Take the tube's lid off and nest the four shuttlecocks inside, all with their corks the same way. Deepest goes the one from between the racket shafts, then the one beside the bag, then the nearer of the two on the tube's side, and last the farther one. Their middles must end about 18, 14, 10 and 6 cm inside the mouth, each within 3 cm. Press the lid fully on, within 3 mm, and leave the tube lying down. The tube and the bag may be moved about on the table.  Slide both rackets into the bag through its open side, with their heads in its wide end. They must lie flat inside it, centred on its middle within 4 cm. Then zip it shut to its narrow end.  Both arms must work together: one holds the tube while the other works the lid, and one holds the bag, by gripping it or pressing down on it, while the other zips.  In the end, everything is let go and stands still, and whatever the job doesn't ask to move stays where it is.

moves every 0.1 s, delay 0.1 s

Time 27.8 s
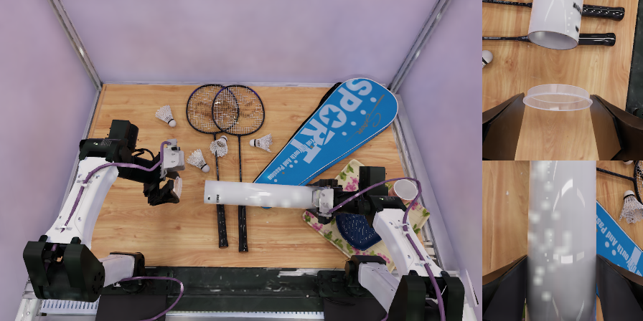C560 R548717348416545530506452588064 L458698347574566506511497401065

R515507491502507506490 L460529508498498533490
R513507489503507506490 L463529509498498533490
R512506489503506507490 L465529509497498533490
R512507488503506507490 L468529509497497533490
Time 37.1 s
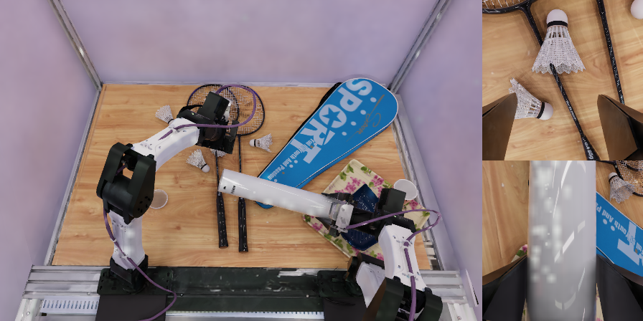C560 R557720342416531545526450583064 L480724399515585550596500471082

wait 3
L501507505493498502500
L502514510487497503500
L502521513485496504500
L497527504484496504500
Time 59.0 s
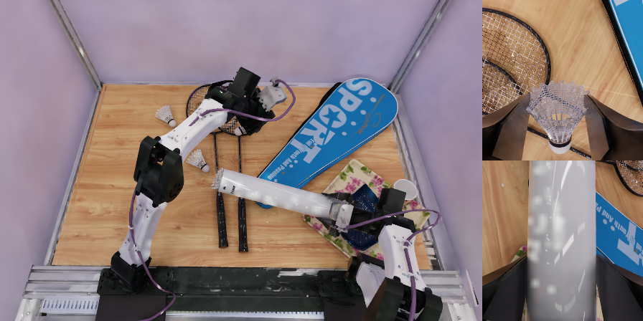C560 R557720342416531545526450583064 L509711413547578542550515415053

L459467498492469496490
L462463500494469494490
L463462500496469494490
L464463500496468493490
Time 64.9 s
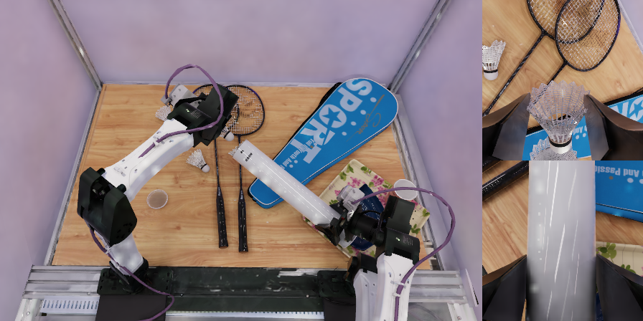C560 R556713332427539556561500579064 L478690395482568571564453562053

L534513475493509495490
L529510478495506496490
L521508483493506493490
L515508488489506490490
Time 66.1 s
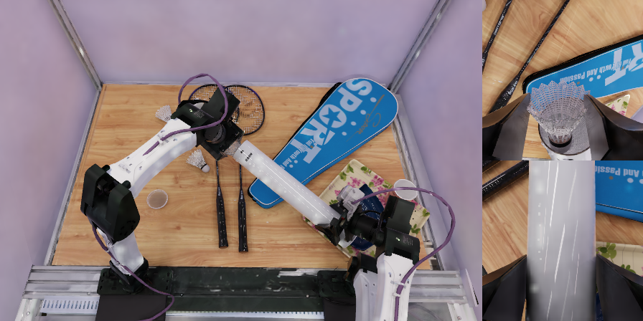C560 R556713332427539556561500579064 L491699383511587548568458560053

L514490497495505491490
L511490498497504492490
L510490498498504493522
L509490498498503494522
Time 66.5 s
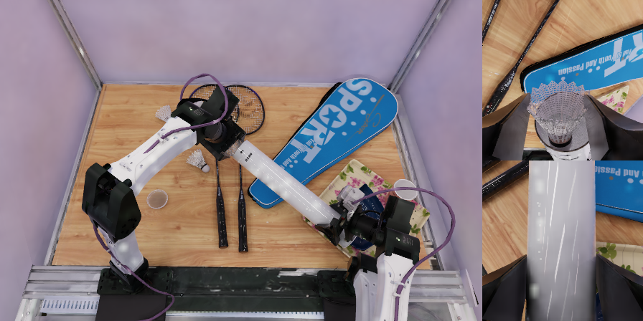C560 R556713332427539556561500579064 L493699382516588545568457559054

L509490499499503494519
L506490501500501495500
L505490502501501496500
L505490502501501496500
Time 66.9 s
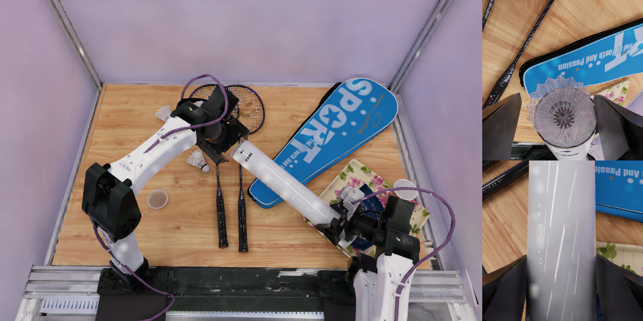C560 R556713332427539556561500579064 L494699381519589543568457559074

L505491502501501497500
L503494502
L500497502
L498501501
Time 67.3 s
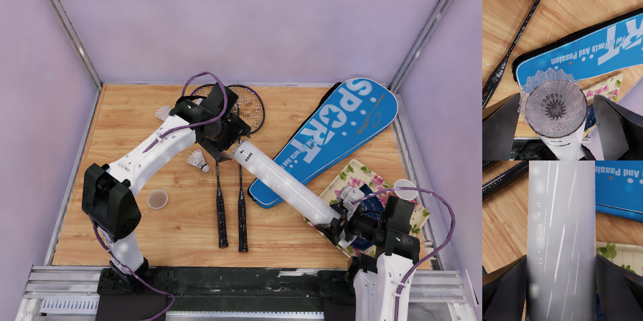C560 R556713332427539556561500579064 L496696381523588543567454558074

L498502501
L498501501
L498501501
L498501501
L498501501
L498501501
L498501501
L498501501
L499501501
hold
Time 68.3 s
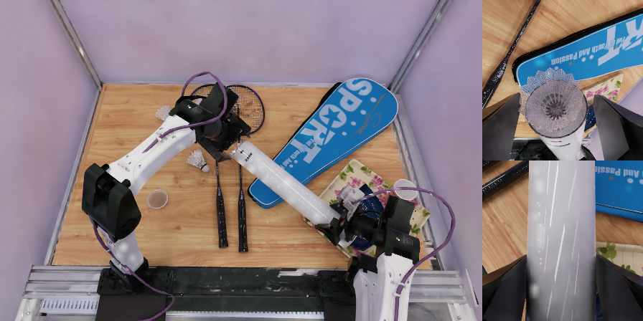C560 R556713332427539556561500579064 L496696381522588543568454558074

hold
hold
L493497505500500500510
L487494510500500500510
L477488518500500499508
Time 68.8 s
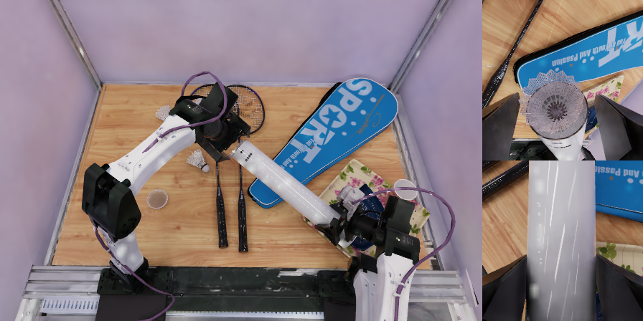C560 R556713332427539556561500579064 L494697383521588543568455559083

L472483523
L477483518
L477499511493503500500
L478515503487504502500
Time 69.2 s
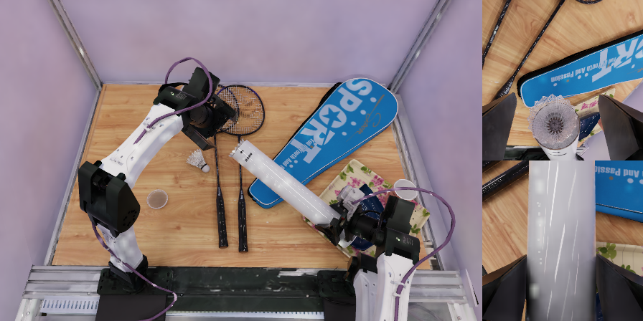C560 R556713332427539556561500579064 L483692391519587545565454560084

L477526500483504503500
L473533499481503504500
L474533497481503504500
L477528497482503503500
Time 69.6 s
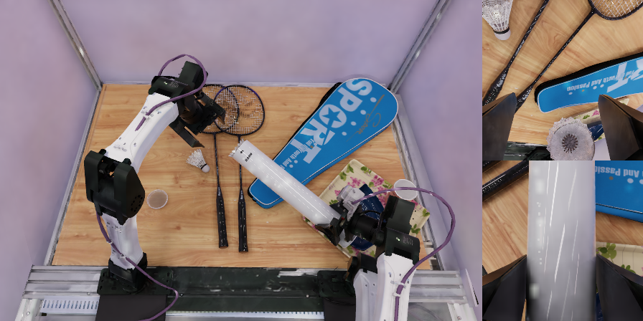C560 R556713332427539556561500579064 L475700394514594532567467566084

L480530497482503503496
L481531496482502503500
L483532494483502503500
L489523492486502501500
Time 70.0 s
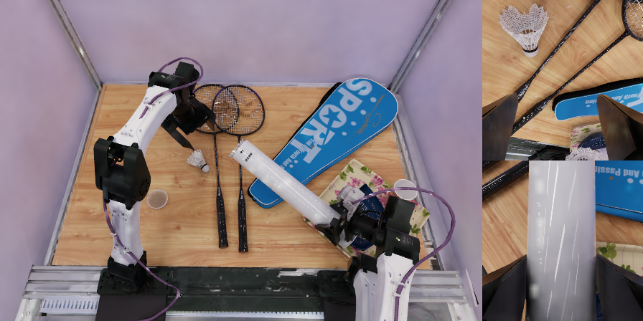C560 R556713332427539556561500579064 L466712396507599514569484571081

L492517493488501501500
L495512494490501500500
L495511496491501500500
L495513494491501500500
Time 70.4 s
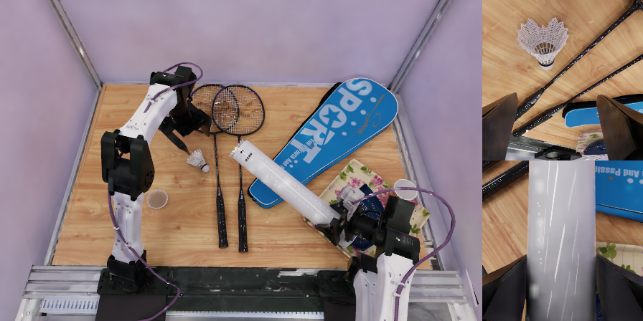C560 R556713332427539556561500579064 L463718397505600507569492572081

L495511493491500500500
L497508494493500500500
L498505494494500499500
L498505494494500499500
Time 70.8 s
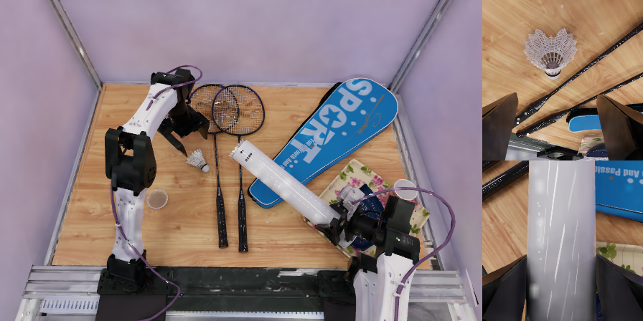C560 R556713332427539556561500579064 L461722397503600501569497572081

L498506494494500499500
L498506495494500499500
L500503494495500499500
L502500494496500499500
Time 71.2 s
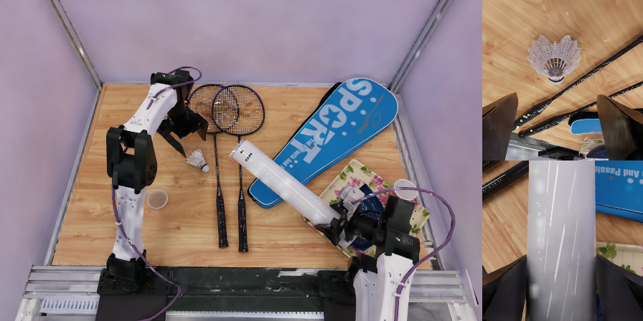C560 R556713332427539556561500579064 L459724397503600498569500572081

L503498493497500499500
L503497494497500498500
L503498494497500498500
L503498494497500499500
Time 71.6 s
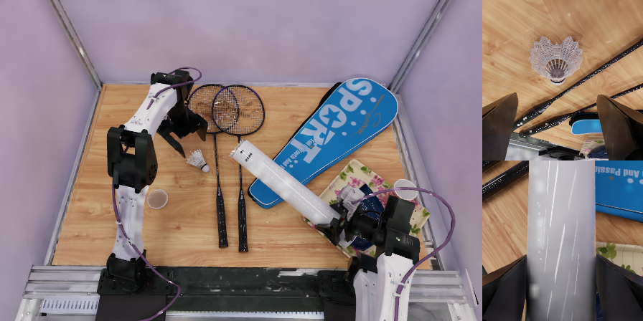C560 R556713332427539556561500579064 L459724397502600497569501572081

L503499496
L502500497
L502501498
L502501499
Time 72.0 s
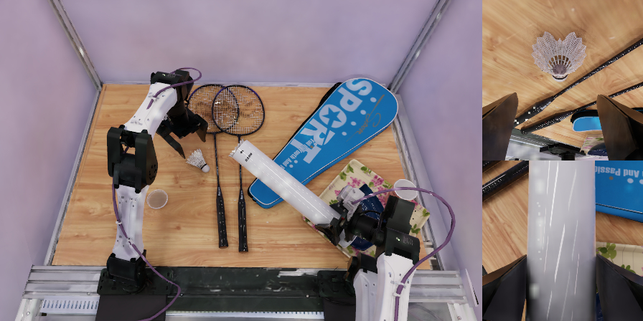C560 R556713332427539556561500579064 L459724396503600495569502572081

hold
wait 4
L498512503500499500500
L495522504
L495524505500498500500
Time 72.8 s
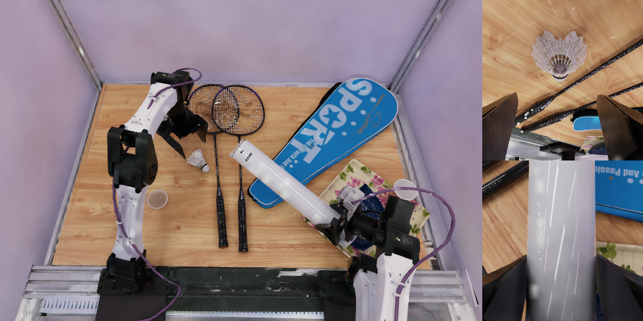C560 R556713332427539556561500579064 L459725396503600494569502572081

L495529503
L495528504
L494526503
L494522503
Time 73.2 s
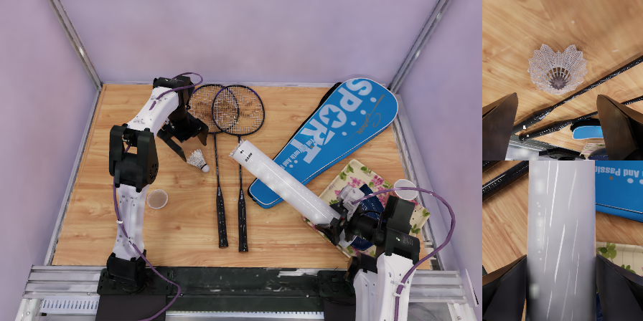C560 R556713332427539556561500579064 L459731396503600494569502572081

L495519502
L496517502
L496517501
L496518500
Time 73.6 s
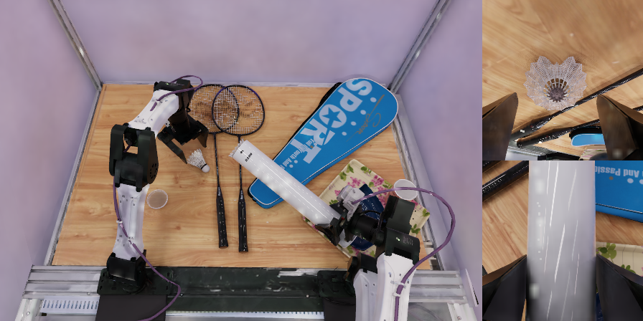C560 R556713332427539556561500579064 L459734397503600495569502572081

L496518499
L496517499
L496514499
L496511499
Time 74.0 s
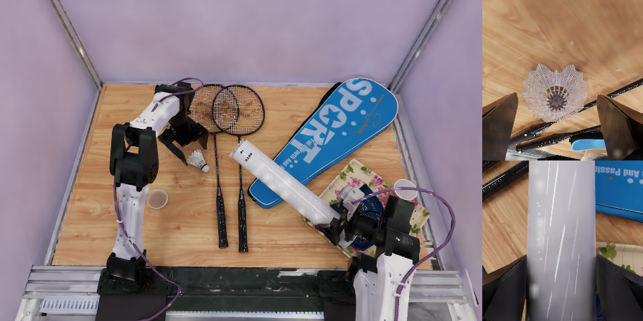C560 R556713332427539556561500579064 L459737397503600494569502572081

L496509498
L496508498
L496508497
L496508497
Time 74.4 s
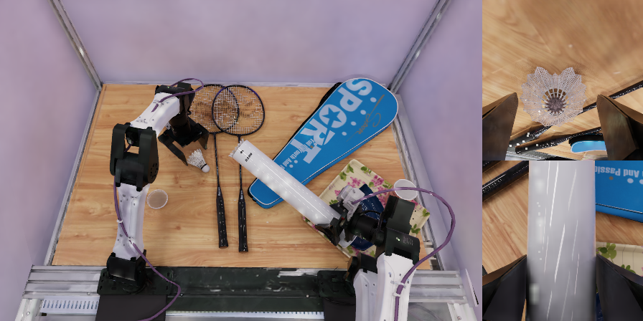C560 R556713332427539556561500579064 L459738397503600495569501572081

L496507498
L497503500
L498501501
hold
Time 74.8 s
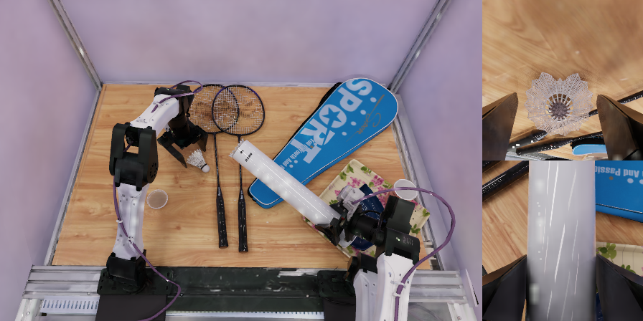C560 R556713332427539556561500579064 L458740397503600494568502573081

hold
hold
L500499499500500500463
L500499499500500500463
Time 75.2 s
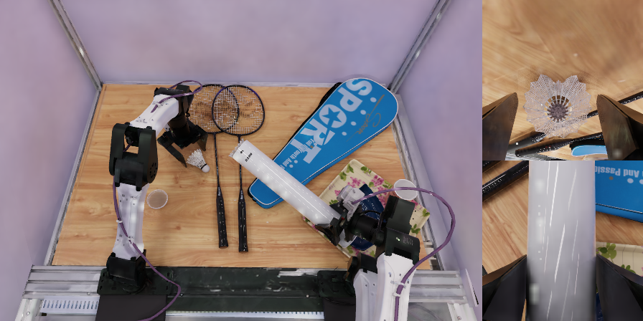C560 R556713332427539556561500579064 L458740397503600495568502573071

L500499499500500500473
L500499500500500500489
L500499500501500500490
L500499500500500500490
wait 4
L500483500
L500467500
L502447500502500499490
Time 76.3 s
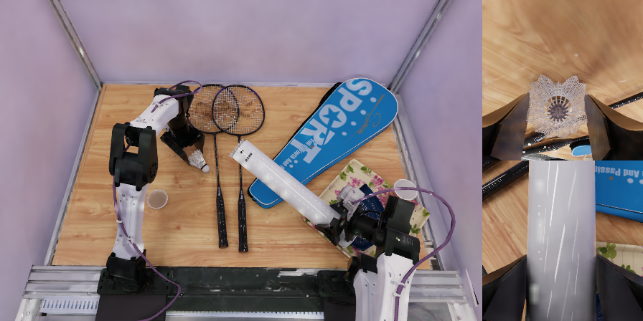C560 R556713332427539556561500579064 L458740396503600494568502573054

L505431503505500497490
L514424503511501493490
L522419501516501488490
L530417501520502485490
